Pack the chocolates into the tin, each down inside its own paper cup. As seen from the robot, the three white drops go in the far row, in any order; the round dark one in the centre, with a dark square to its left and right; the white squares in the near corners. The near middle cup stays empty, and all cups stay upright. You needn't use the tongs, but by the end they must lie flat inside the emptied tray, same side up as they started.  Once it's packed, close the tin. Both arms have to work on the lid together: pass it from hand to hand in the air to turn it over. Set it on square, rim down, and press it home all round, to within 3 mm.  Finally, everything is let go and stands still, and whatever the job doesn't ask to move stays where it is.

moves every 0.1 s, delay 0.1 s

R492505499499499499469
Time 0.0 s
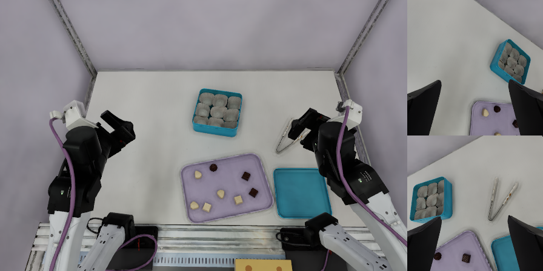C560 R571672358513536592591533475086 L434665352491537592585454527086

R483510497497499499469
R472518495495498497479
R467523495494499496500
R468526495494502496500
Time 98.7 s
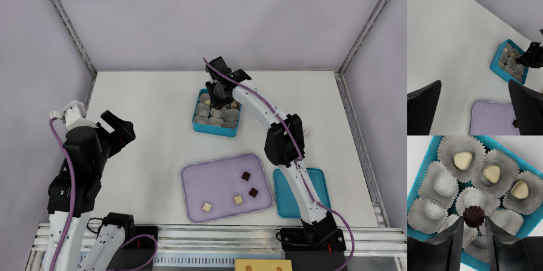C560 R508723416482586547593500536027 L434665352491537592585454527086

R499494502
R499495502
R499495502
R499494502
R499495502
R499495502
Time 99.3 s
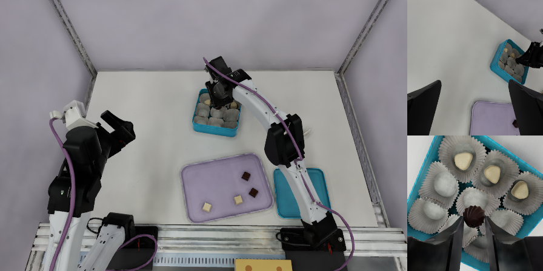C560 R508723416482586547593500536027 L434665352491537592585454527086

R500496501
R500496501
R500503502
R500510503
R500517503
R500520502
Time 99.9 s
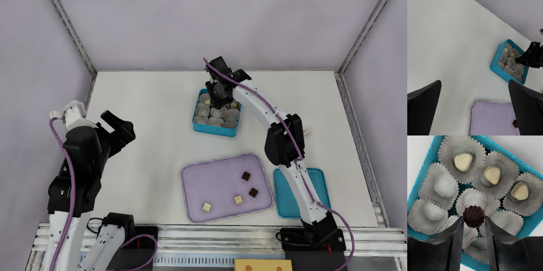C560 R508724416482586547593500536027 L434665352491537592585454527086

R499516503500500501490
R497505505
R497501506
R497504505502500501490
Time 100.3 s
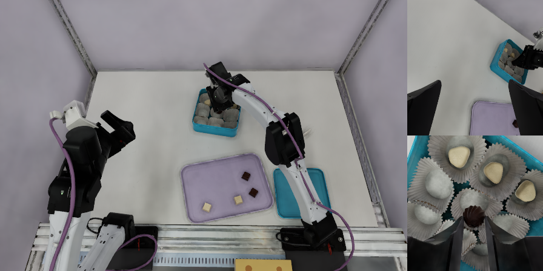C560 R508730416482587546593500536027 L434665352491537592585454527086

R498508504
R499511502500500500490
R500512501
R500513501
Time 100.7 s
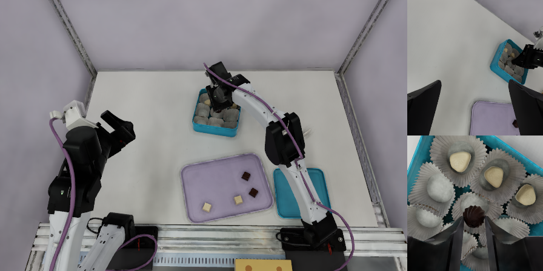C560 R508730417481586547593501536027 L434665352491537592585454527086

R500515501498500499490
R500514500
R500513500
R500506501
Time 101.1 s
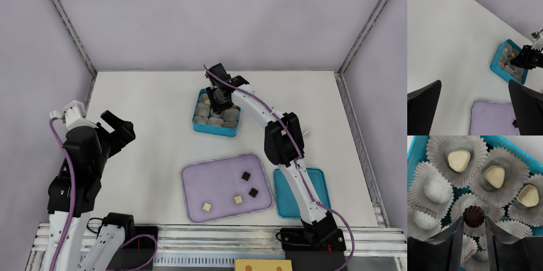C560 R508732416482587546593500536027 L434665352491537592585454527086

R499501502
hold
hold
hold
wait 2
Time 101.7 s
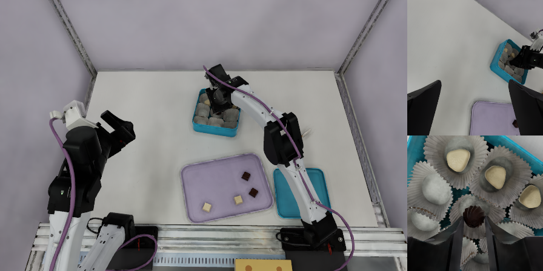C560 R508733417482587546593500536027 L434665352491537592585454527086

hold
hold
hold
hold
